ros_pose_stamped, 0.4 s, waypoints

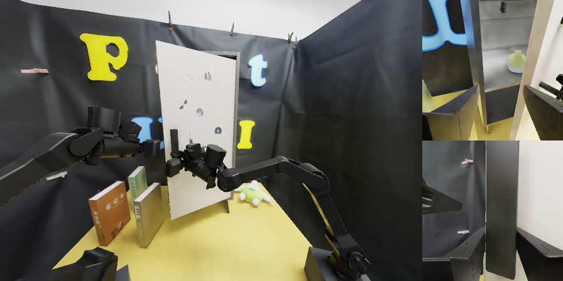R 243 196 489, 62 74 25, 77 -64 2, 28. L 237 297 518, 91 -32 -28, -33 -94 0, 45. Camera -264 93 656, 97 -9 -22, -10 -100 0
right_pose: {position: {x: 0.2430, y: 0.1957, z: 0.4892}, orientation: {x: -0.552, y: -0.266, z: -0.719, w: 0.328}}
right_gripper: {position: 0.0276}
left_pose: {position: {x: 0.2372, y: 0.2965, z: 0.5183}, orientation: {x: 0.788, y: -0.134, z: 0.592, w: 0.100}}
left_gripper: {position: 0.0452}

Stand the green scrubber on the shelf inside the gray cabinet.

right_pose: {position: {x: 0.2431, y: 0.1968, z: 0.4884}, orientation: {x: -0.551, y: -0.266, z: -0.720, w: 0.329}}
right_gripper: {position: 0.0615}
left_pose: {position: {x: 0.2373, y: 0.2965, z: 0.5182}, orientation: {x: 0.789, y: -0.135, z: 0.591, w: 0.101}}
left_gripper: {position: 0.0456}
